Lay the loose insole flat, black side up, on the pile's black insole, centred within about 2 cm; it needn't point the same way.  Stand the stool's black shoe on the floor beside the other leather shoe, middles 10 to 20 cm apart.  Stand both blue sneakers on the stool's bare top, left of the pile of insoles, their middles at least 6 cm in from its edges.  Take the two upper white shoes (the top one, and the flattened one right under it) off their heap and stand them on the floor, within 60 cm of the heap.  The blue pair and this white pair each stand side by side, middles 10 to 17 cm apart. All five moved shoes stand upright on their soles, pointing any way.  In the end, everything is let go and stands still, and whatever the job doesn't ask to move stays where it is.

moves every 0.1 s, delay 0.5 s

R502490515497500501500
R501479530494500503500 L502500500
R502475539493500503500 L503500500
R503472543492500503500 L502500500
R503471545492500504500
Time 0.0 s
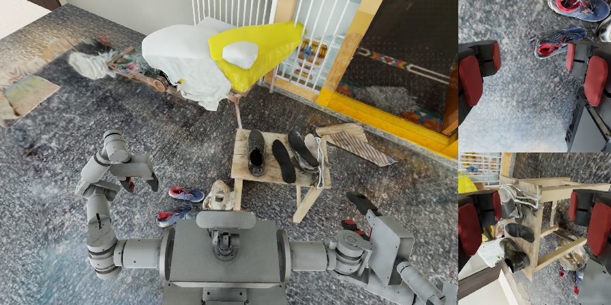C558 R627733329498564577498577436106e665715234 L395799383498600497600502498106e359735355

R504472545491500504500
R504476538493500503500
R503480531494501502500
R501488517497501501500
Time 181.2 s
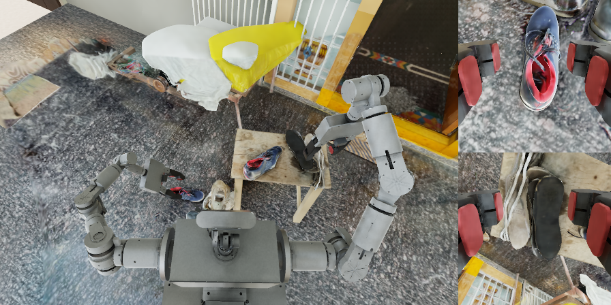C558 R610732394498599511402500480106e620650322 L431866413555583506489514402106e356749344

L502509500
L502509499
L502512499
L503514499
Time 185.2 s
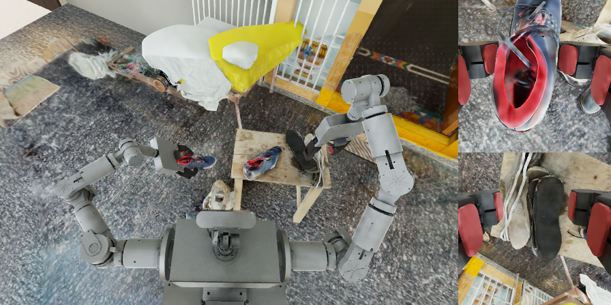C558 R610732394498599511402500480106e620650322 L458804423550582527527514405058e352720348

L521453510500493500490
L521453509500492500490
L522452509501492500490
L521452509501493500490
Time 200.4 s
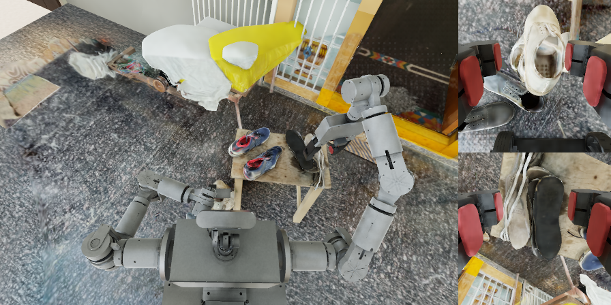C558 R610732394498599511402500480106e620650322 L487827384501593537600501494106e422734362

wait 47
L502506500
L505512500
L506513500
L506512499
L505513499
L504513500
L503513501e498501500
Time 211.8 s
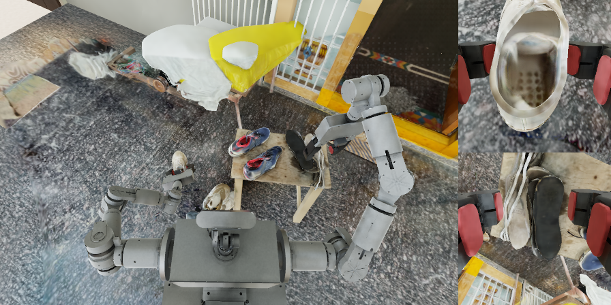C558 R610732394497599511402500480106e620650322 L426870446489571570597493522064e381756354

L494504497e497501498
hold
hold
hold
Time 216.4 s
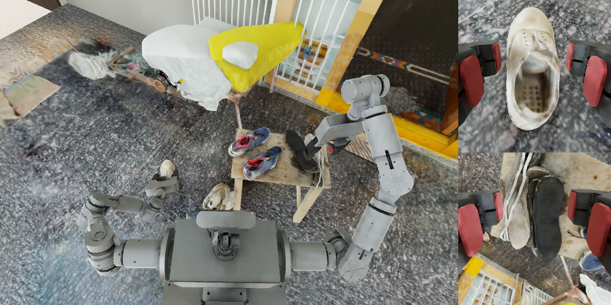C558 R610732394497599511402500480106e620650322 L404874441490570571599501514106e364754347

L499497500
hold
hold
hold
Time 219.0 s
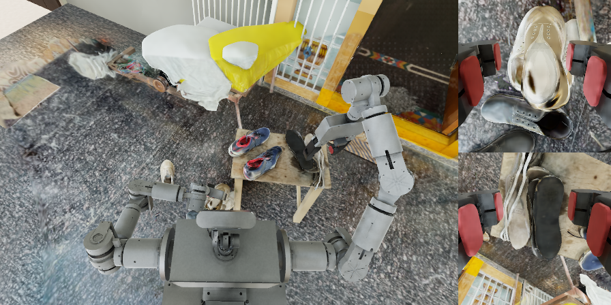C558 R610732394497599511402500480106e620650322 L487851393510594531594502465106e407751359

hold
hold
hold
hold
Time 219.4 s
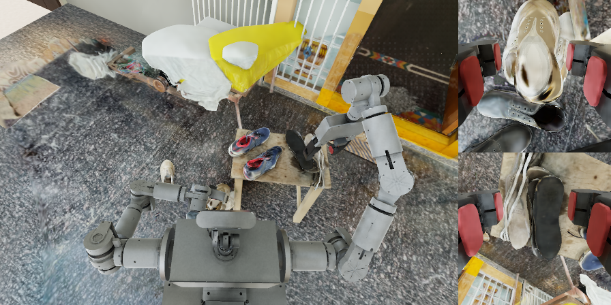C558 R610732394497599511402500480106e620650322 L488851391510595530593501464106e409751359

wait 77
L500506500500501499500
L500512500
L501514500500502500500
L501514500
L500509500
L500508501
L501512502
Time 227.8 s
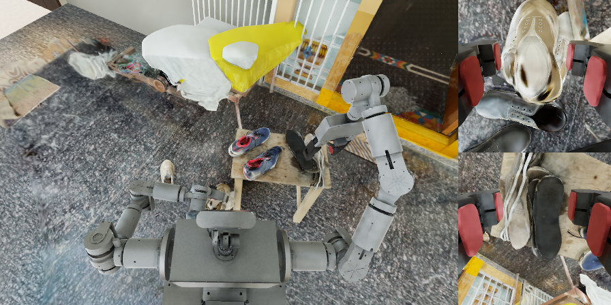C558 R610732394497599511402500480106e620650322 L489852391511595529593501463106e408751359

L502514502
L501509501
L500508502
L501512502
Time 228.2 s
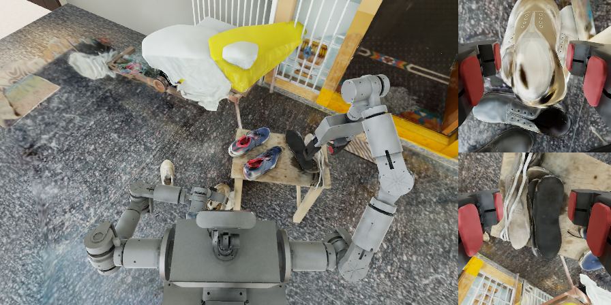C558 R610732394497599511402500480106e620650322 L489857391511595529592501462106e408754358

L501512502
L500506501
hold
L500500500500500500460
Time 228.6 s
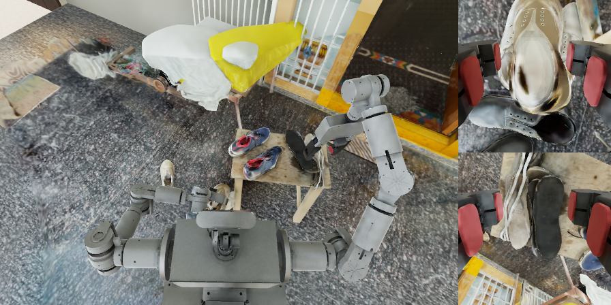C558 R610732394497599511402500480106e620650322 L489862392511595529592501462106e408755357

L500500500500500500460
L500500500500500500460
L500500500500500500460
L500500500500500500460
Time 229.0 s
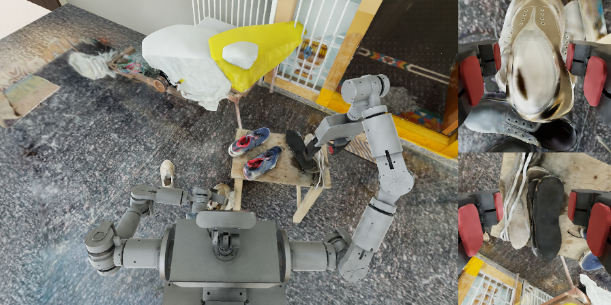C558 R610732394497599511402500480106e620650322 L489866392511595529592501462106e408757356

L500500500500500500460
L500500500500500500460
L496482500
L492463501
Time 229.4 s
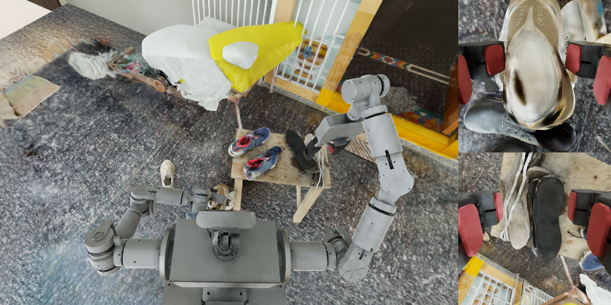C558 R610732394497599511402500480106e620650322 L489866392511595529592501462064e408756356

L479458504
L467459506
L467465507
L473471507
L484485504
L496497500
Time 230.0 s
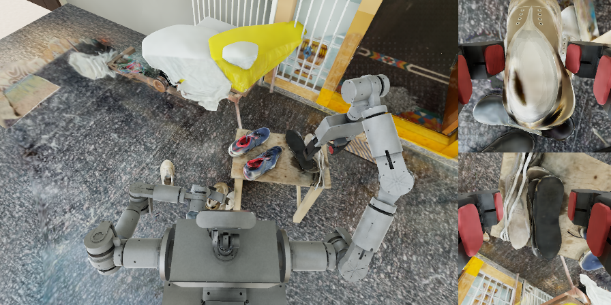C558 R610732394497599511402500480106e620650322 L488858392511595529592501461064e407754358

hold
hold
hold
hold
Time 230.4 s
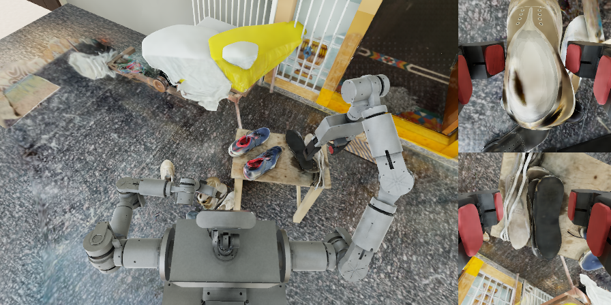C558 R610732394497599511402500480106e620650322 L475843395511595529592501462064e395747361

hold
hold
hold
hold
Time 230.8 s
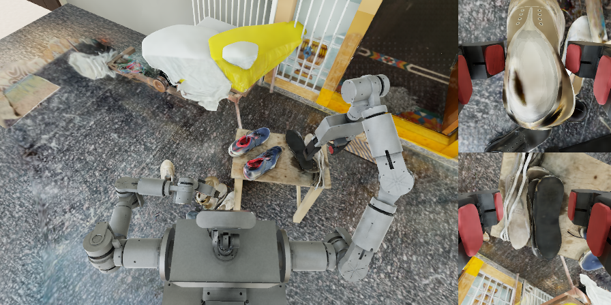C558 R610732394497599511402500480106e620650322 L473842395511595529592501462064e394747361

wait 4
L498504505501498500490e498502499
L493514519502492499490e499507497
L485527536505484499490e500513495
L475539550508479499490e502518492
L465547557511477500490e502523489
L457549559514478501490e504526487
L453548555516481501490e503527485
L454544548517486501490e502526484
L461538538516491501490e502525483
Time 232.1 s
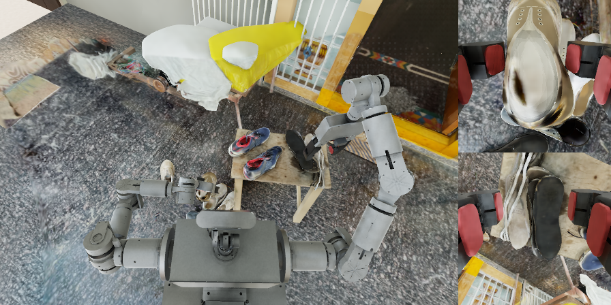C558 R610732394497599511402500480106e620650322 L470850406507593536598501478064e394751359

L468532528514496502490e503523483
L478527518511500502490e502519485
L486521510508501501490e502514488
L494513503505502500490e501508493
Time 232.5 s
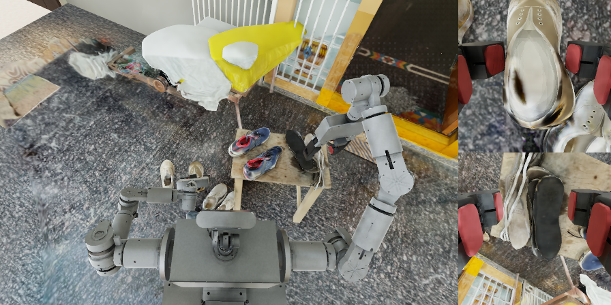C558 R610732394497599511402500480106e620650322 L452871431493583555600502509064e395761354

L498504501e500503497
hold
hold
hold
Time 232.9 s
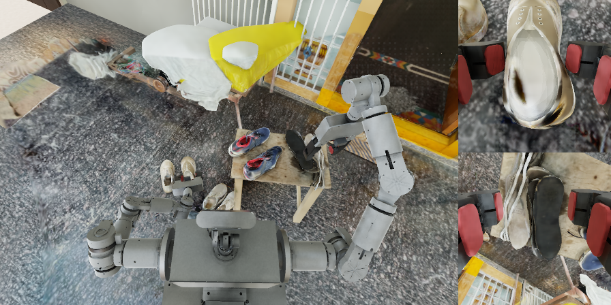C558 R610732394497599511402500480106e620650322 L440884442489571569599501515064e396770347

hold
hold
hold
hold
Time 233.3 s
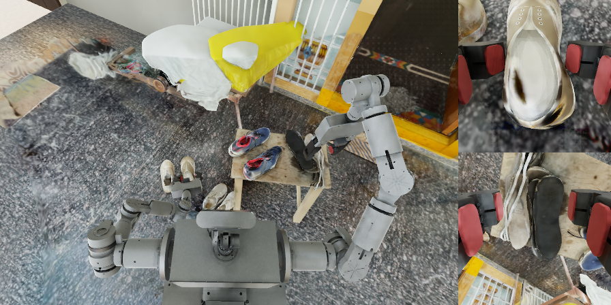C558 R610732394497599511402500480106e620650322 L439886442490569571599500514064e396771346

L501500500500500500540
L500500500500500500540
L500500500500500500540
L500500500500500500510
L501500500500500500520
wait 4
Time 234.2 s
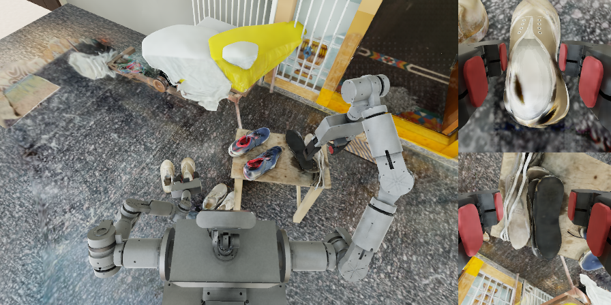C558 R610732394497599511402500480106e620650322 L439886442490569572599501514098e396771346

L500486500
L500472500
L500462501
L500458500
L499456501
L500457501
L499464501
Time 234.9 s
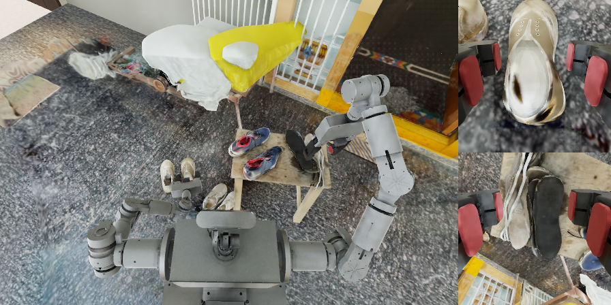C558 R610732394497599511402500480106e620650322 L440882442490569572599500513106e394770347

L499471500
L499485500
L499496500
hold
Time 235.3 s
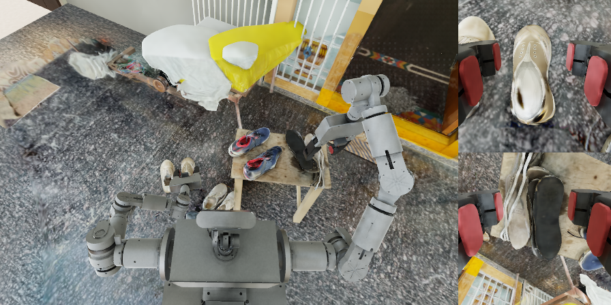C558 R610732394497599511402500480106e620650322 L440864442490569572599500513106e388763351

hold
hold
hold
hold
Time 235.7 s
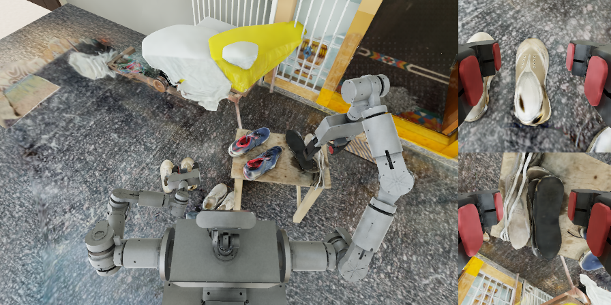C558 R610732394497599511402500480106e620650322 L440854443490569572599500514106e386759353

hold
hold
hold
hold
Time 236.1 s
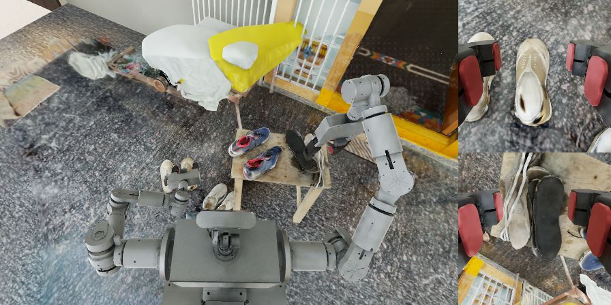C558 R610732394497599511402500480106e620650322 L439854443490569572599500514106e386759353

hold
hold
hold
hold
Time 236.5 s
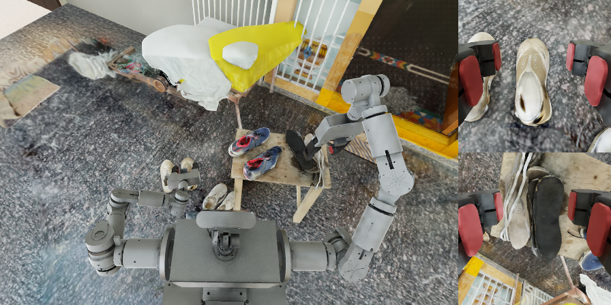C558 R610732394497599511402500480106e620650322 L439854443490569572599500514106e386759353

hold
hold
hold
hold
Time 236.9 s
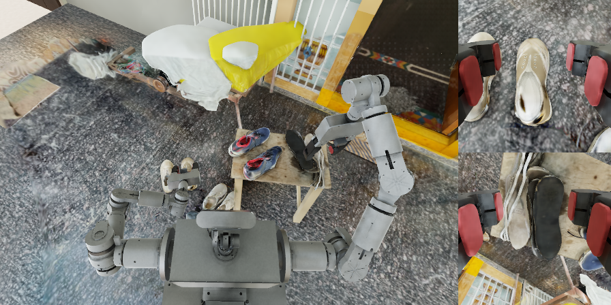C558 R610732394497599511402500480106e620650322 L439854443490569572599500514106e386759353

hold
hold
hold
hold
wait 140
done
